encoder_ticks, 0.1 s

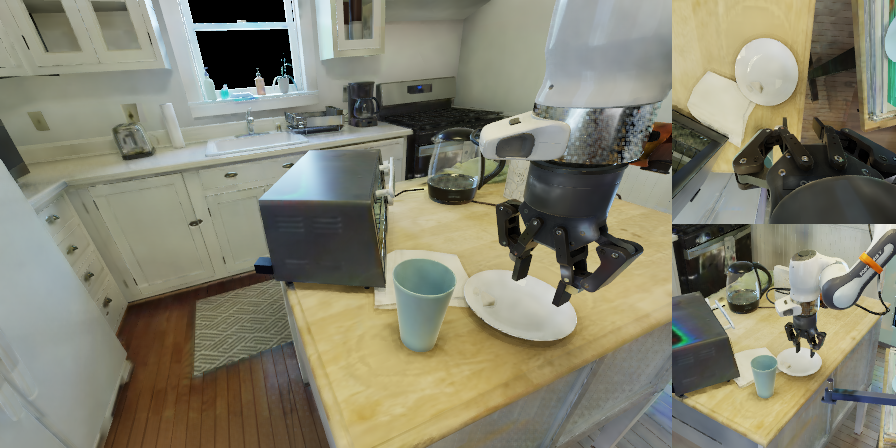R joints 16 -17 1 -155 -4 136 -54, 371 102 145, -2 -6 -100, -96 28 1, 49. Camera 302 469 400, 71 -53 -47, -63 -78 -7
2229,1855,2058,289,2003,3591,1429,49

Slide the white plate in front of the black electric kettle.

2247,1948,2026,278,2007,3709,1266,44
